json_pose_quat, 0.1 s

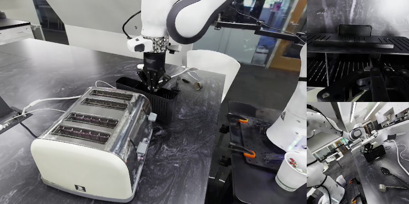R 542 97 122, 0 0 -100, -98 18 0, 3. Camera 383 631 464, 23 -79 -57, -95 -30 4
{"arm": {"position": [0.542, 0.097, 0.122], "rotation": [0.000, 0.640, -0.769, 0.002], "gripper": 0.003}}

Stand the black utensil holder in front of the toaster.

{"arm": {"position": [0.502, 0.116, 0.128], "rotation": [-0.002, 0.567, -0.824, 0.000], "gripper": 0.000}}
